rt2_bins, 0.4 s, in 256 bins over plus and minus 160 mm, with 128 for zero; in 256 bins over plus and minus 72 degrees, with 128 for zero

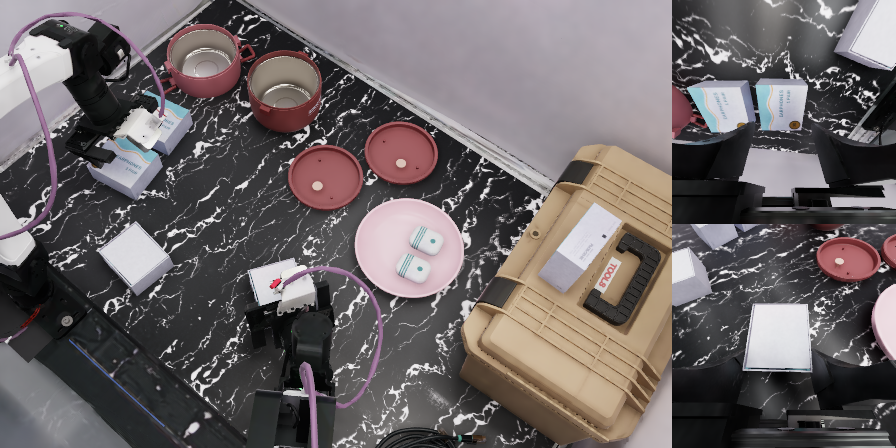R 256 -53 35, 47 80 -36, 86 -52 -3, 83. L 276 362 100, 3 -30 -95, -98 -19 3, 91. Camera -17 -356 1131, 37 27 -89, 63 -77 3

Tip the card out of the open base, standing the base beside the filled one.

0 127 164 145 141 133 135 40 128 128 128 128 128 128 0
